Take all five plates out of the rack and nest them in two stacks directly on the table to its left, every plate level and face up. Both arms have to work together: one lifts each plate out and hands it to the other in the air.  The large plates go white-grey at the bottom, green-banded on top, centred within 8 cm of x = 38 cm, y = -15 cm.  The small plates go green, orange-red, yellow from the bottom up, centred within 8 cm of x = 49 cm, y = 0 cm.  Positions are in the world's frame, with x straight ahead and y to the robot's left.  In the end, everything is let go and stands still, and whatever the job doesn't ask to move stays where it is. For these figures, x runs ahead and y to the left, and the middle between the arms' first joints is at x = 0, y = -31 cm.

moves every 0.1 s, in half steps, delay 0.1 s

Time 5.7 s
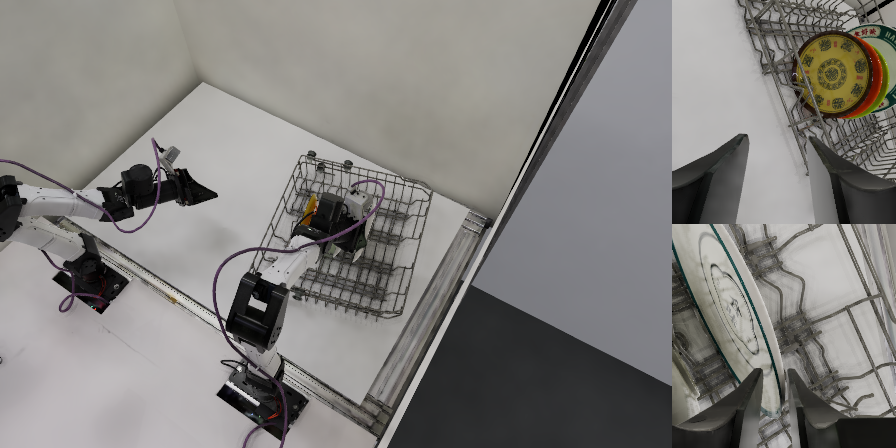C558 R527778411566561543569472433009 L423768447584524549551432447041

R492494501502498499490
R490496502502498499495
R492496501
R492494501
R491488499 L506498498497500499500
R490482497506498498496 L509496496495500498500
R492460490511498496496 L522492491490500495500
R493440483516500492496 L532490490484500493500
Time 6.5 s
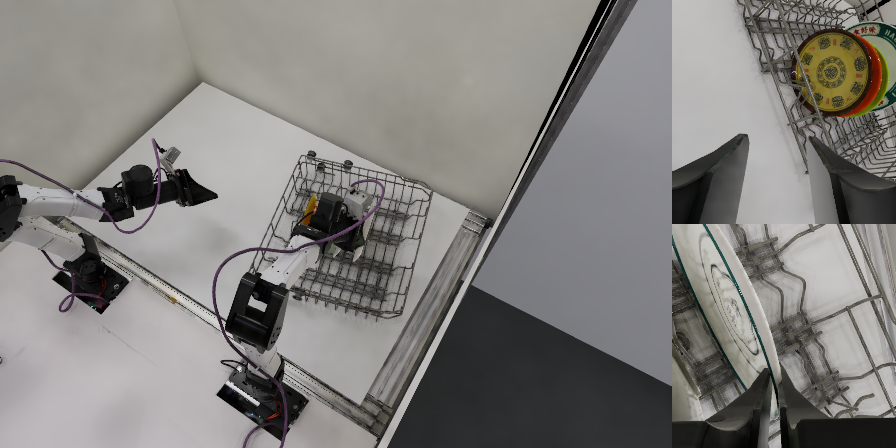C558 R527777411566561544570473434004 L423768446584524548550431447041

R500416472522504489496 L545484489479500491500
R503404464525506488496 L554474490476498488500
R507418463522506489496 L549466494478496487500
R518428465516504502496 L551466493478496487500
R530434467512502515496 L549468494476494488500
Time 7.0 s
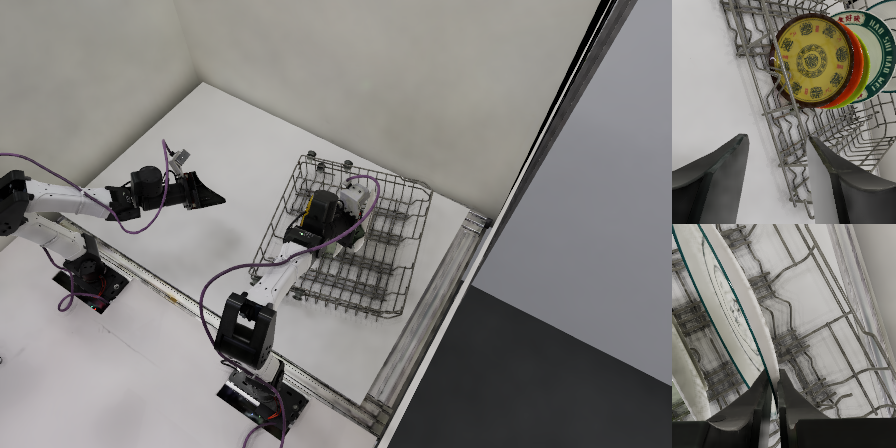C558 R527760408570550551567478429004 L431768441587527542546423455041

R533438474509500522496 L548472496477494490500
R527418487514496531496 L551472493474494489500
R517416495517492538496 L554470494474494489500
R506444500513490540496 L548472496477492490500
R494458500512488547496 L552470495474492489500
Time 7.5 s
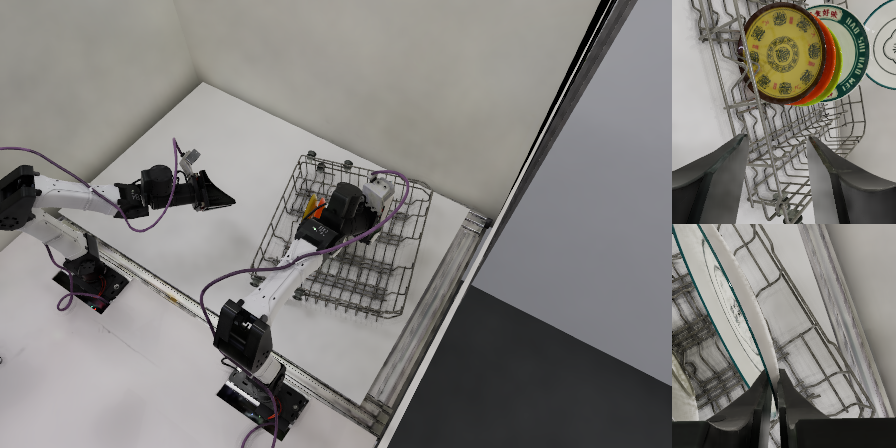C558 R537742404566553554567492426004 L439765437588529537542416466041

R485468499513488555496 L555470492470492488500
R472468506515486561496 L563466491466492485500
R462468513518486562496 L567468489464494486500
R443488518517486564496 L566468487464494486500
R430504523515484567496 L566468487462494485500
